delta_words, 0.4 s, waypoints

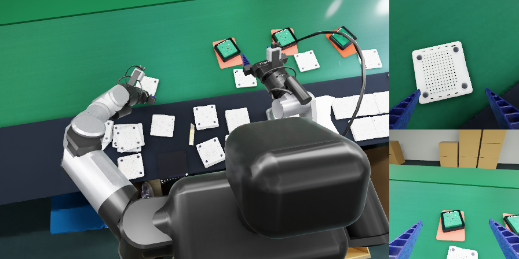R 247 774 508, -30 27 91, 95 -2 32, 103. L -226 986 430, 24 82 51, 90 0 -43, 103. Camera 1022, 1 97 24, 100 -1 0

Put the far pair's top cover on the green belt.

L right 50 up 19 near 21 tipnear 1 cw 11 tipright 2 open 1
